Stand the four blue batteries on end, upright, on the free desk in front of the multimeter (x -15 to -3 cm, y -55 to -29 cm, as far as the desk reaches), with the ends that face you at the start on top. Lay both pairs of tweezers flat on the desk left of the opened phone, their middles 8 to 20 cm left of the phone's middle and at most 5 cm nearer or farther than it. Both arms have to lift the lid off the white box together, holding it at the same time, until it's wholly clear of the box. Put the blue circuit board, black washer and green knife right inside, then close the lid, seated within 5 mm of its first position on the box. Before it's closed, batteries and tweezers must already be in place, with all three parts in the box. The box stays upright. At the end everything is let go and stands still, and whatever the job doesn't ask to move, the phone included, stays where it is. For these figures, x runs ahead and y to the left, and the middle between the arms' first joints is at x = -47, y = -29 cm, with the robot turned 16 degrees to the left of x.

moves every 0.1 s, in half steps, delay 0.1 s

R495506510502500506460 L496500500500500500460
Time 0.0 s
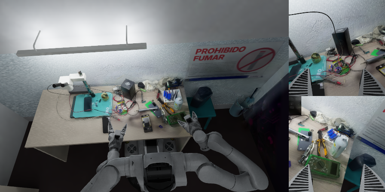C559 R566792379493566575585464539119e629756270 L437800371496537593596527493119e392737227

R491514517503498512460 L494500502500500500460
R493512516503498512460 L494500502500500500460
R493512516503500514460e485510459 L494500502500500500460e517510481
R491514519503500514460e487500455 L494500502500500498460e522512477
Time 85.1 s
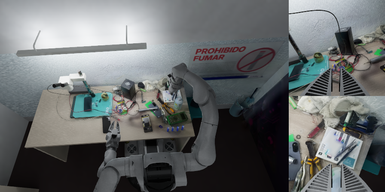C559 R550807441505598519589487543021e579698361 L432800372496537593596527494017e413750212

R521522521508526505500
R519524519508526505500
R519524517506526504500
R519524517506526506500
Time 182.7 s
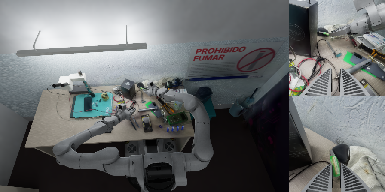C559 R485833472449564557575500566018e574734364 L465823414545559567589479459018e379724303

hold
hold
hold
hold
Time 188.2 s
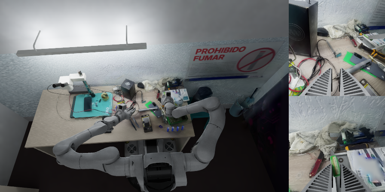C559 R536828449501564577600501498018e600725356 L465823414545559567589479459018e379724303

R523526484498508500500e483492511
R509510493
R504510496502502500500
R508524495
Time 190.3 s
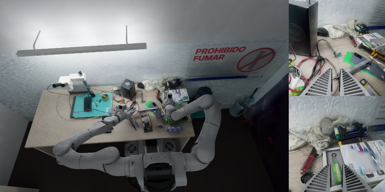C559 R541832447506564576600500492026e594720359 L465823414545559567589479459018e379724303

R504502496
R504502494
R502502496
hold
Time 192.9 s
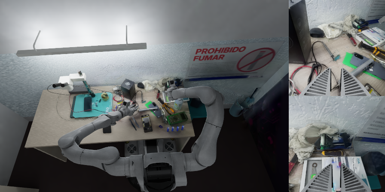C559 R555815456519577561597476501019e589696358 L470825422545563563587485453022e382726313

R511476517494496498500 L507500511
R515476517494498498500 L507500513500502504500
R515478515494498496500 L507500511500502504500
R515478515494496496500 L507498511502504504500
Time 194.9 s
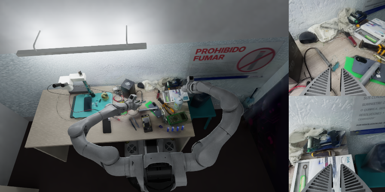C559 R576815459489583554599512502019e613704343 L479828434544569557581496442023e391727330

R530518496501502518500 L511504517500504506500
R528518494501502518500e528538476 L511502515500504506500
R528520494501504518500e526540478 L511504515
R528522494499504518500 L511508515500504504500
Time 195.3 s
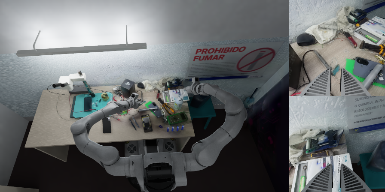C559 R581817459480581555597523501019e617709340 L481829437543571556581498441023e394728333

R528520494499502518500 L511510515
R524516496501502516500 L509510513e513512511
R526518494501502516500 L509512511500502502500
R524518494501502516500 L508518505
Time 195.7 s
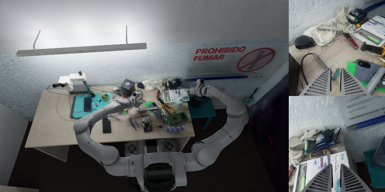C559 R585820458471578556594535500019e620714337 L483830440543571555580499439023e396729336

R526518494501502516500 L508516505
R522518496501502514500 L506514506
R520516495499500512500 L506512506
R510516499499500508500 L506510504
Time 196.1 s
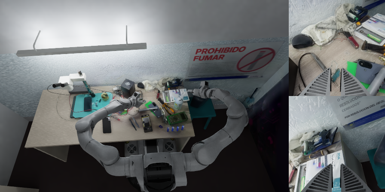C559 R590823457463574556589546498019e621719335 L484833441543572555579499439023e398730338

R504518500 L506506504
R498514504500500504500 L504506504
R497510508e498522502 L504506504
R498512504e498522500 L504506502
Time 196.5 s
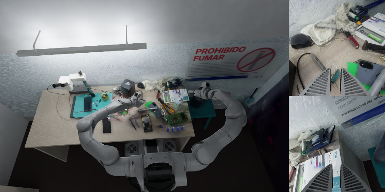C559 R590825458461573556588548498019e621722336 L485834442543572555579499439023e399731339

R506522494500500502500 L504504502
R508518497 L502504502
R504510502 L502504502
R502506506502500502500 L502504502
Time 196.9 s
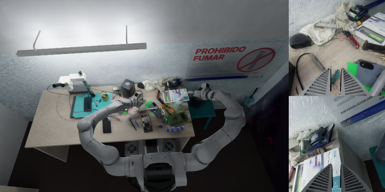C559 R591828457460573556587549498019e621725336 L486835442543572555579499439023e400731339

R498504506 L502504502
R498506506 L502504502
R497502508 L502502502
R497502508 L502502502
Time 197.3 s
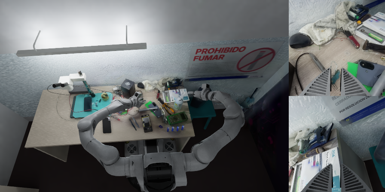C559 R591830457460572556587550498019e620726337 L486836443543572555579499439023e400732339

R498502506502500502500
R498502506 L502504502
R498502506 L502504502
R497500508502500504500
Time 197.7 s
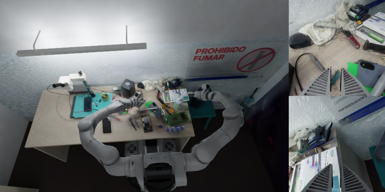C559 R591831457460572556586550498019e620727337 L486836443543572555579499439023e401732340

R497500508 L502502502
R498506504
R496506502 L502502502
R496502502
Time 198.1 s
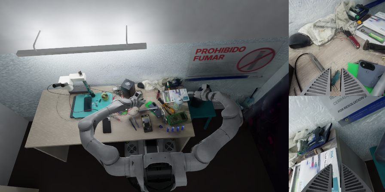C559 R592832458459571557586551498019e619728338 L486836443543572555579499439023e401732340

R496500504
R496498504
R496498504
R496496502
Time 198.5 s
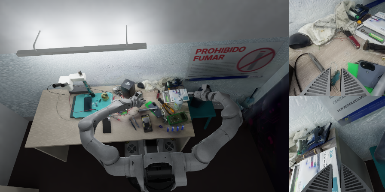C559 R592832458459571557586552498019e619728338 L486837443543572555579499439023e401732340

R496496502
R496498502
R496498502
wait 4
L504508500500502502495
L506516502500502502495
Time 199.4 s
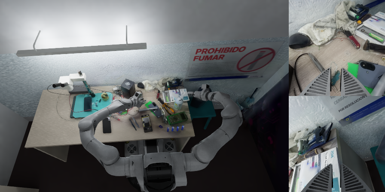C559 R591832458458571557585552498019e619728338 L486837443543572555579499439022e401733340

L506520502500500500495
L502520500500500500495
L500516498500500500495
L500512500500500500495
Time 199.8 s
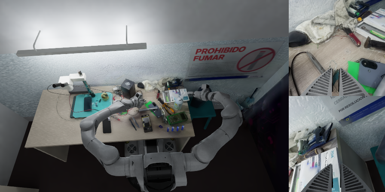C559 R591832458458571557585552498019e619728338 L487840444543572555579500438013e403734341

L500512500
L500512500
L500510496
L498512494
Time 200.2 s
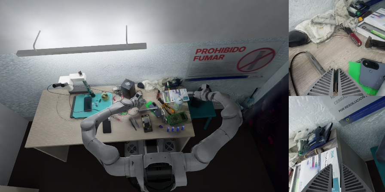C559 R591832458458571557585552498019e619728338 L487841444543571555579500438007e403735341

L498510494
L498510494
L498510494498490500500
L498510494498480500500
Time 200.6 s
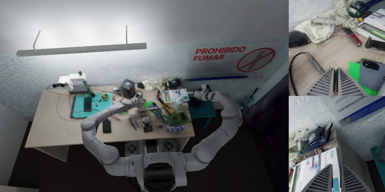C559 R591832458458571557585552498019e619728338 L488841445543571556580500439007e403736341

L501512490498476500500
L503512490498476502500
L505512488496476500500
L507510488496478500500
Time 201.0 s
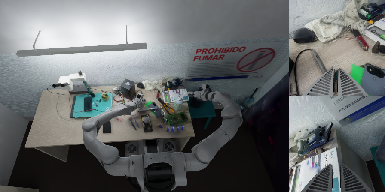C559 R591832458458571557585552498019e619728338 L487841446532571563589501454007e404739341

L507510488496478500500
L509510489496478500500e516536499
L509512489496478500500e518538499
L511516485496478500500
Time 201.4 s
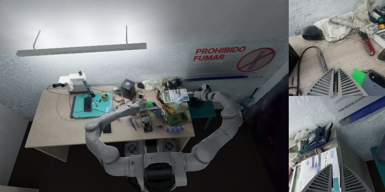C559 R591832458458571557585552498019e619728338 L487841446521571567595501470007e407744342

L511510487498476498500
L513508487498476498500
L513510487496478498500
L513510489496478498500
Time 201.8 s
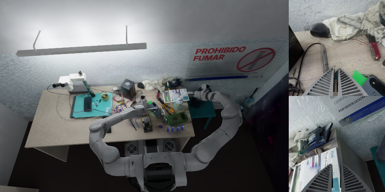C559 R591832458458571557585552498019e619728338 L487842445508571570599500489007e413749344

L511508491496478498500
L511508491496478500500
L509508491498486500500e548416555
L500500500500500500500
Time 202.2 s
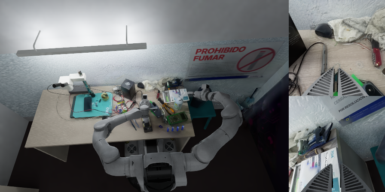C559 R591832458458571557585552498019e619728338 L489841446501570571600500499007e418751345

L500500500
L503510492
hold
hold
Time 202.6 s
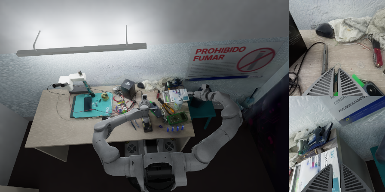C559 R591832458458571557585552498019e619728338 L488841446501570572600499499007e417752345

Le501486508
L501502492498506502500e494482506
L501502488494510502500
L501506488494498502500
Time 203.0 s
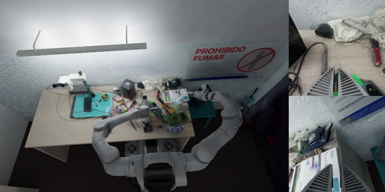C559 R591832458458571557585552498019e619728338 L489841445502570571600500497007e418750346

L500502494498482500500
L502496502500486500500
L500500500500500500500
L500500500500500500500
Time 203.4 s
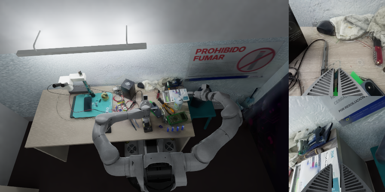C559 R591832458458571557585552498019e619728338 L489842444498571570600500502007e423740352

L496502498
L496502498
L496504498
L496504498e496508496
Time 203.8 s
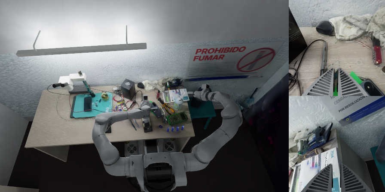C559 R591832458458571557585552498019e619728338 L489842444498571570600500502007e423739352

L498498498500502500500
L498494498500504500500
L500486500500512502500e488466503
L500478502500518502500e480454501
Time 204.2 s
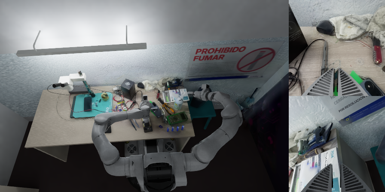C559 R591832458458571557585552498019e619728338 L489842444500572570600500500007e421738352

L500476506500520500514
L498486504500520500514
L494494502500528502508
L496492502502536502500
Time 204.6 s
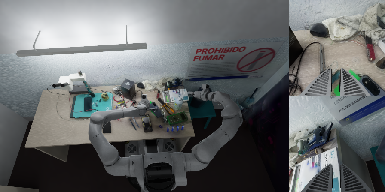C559 R591832458458571557585552498019e619728338 L490839444510572569599499486020e417732351

L492490501502538502500
L490490501500538502500
L488490501500538502500
L486492503500536502500
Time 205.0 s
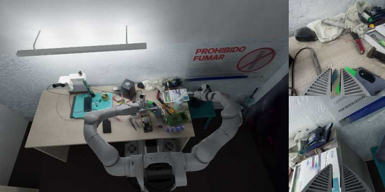C559 R591832458458571557585552498019e619728338 L491838443529572563591499459020e410726348

L488494503500536502500
L490492503500536502500
L490494503500522502500
L490496505502506502500e492504495
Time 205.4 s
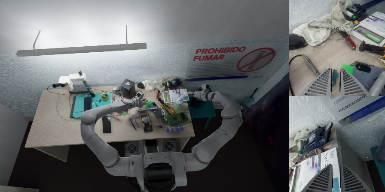C559 R591832458458571557585552498019e619728338 L490837443544572554578499438020e408722346

L494502502e494508496
L496506496
L496506496
L498504498
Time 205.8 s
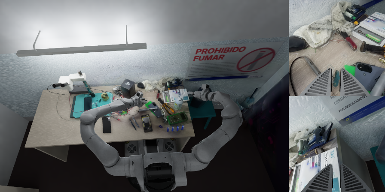C559 R591832458458571557585552498019e619728338 L490836443544572554577500437020e407722346

hold
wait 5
L500504500
L500508498
L502510498
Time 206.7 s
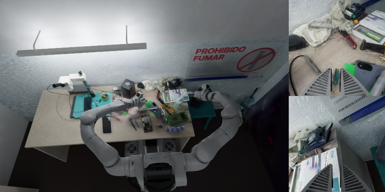C559 R591832458458571557585552498019e619728338 L489837443544572553577500436020e407722346

L502508500500502498500
L502506502
L500508502
L502510500
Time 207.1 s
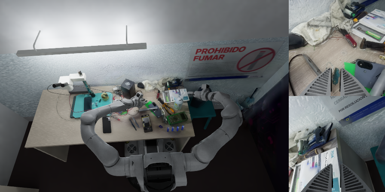C559 R591832458458571557585552498019e619728338 L489839443545572553577500436020e407723346

L502510500
L502508500
L500506500
L500506500
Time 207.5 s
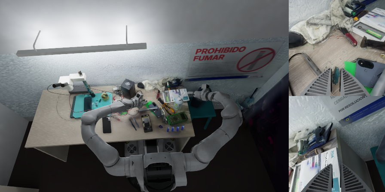C559 R591832458458571557585552498019e619728338 L489841443545572553577500436020e408724346

L502506500
L502506500
L502504500
L500504500
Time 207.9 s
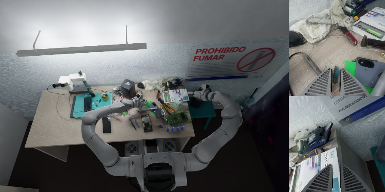C559 R591832458458571557585552498019e619728338 L489842443545572553577500436020e408725346

hold
L502504500
hold
L500500500
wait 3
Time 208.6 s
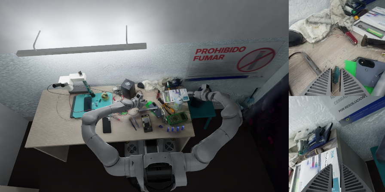C559 R591832458458571557585552498019e619728338 L489842443545572553577500436020e408725347

L500502500500500500496
hold
L500502500500500500495
L500502500500500500495
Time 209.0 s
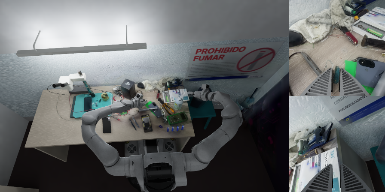C559 R591832458458571557585552498019e619728338 L489842443545572553577500436016e408725347

L500502498500500500495
L500502498500500500495
L500502500500500500508
L500494500
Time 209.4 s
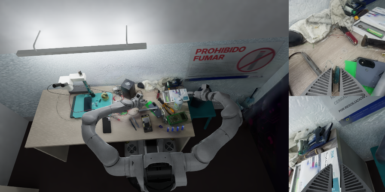C559 R591832458458571557585552498019e619728338 L489842443545572553577500436015e408725346

L500486498
L500460500
L498438502
L498450504
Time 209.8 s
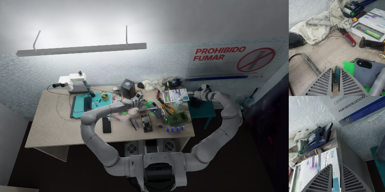C559 R591832458458571557585552498019e619728338 L490838442545572553576500435015e407723346

L498476504
L498496502
hold
hold
hold
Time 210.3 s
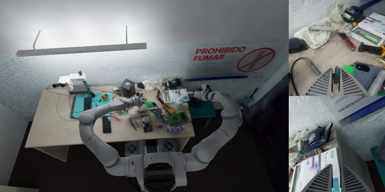C559 R591832458458571557585552498019e619728338 L489834442545572553576500436015e406720345

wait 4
L518484507
L537470515500498500500
L566450525502496500500
L584438530502496498500
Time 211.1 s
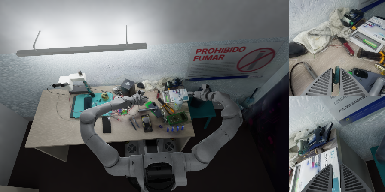C559 R591832458458571557585552498019e619728338 L494829445544572554578500437015e409719347

L594432533504498498500
L592436532e554494528
L586462528502498500500e556508528
L575500519
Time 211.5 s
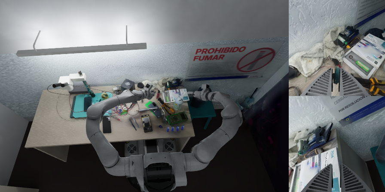C559 R591832458458571557585552498019e619728338 L511815453543570557580500439015e418716352

L556512508
L551518512
L551532516
L555540516498500500500
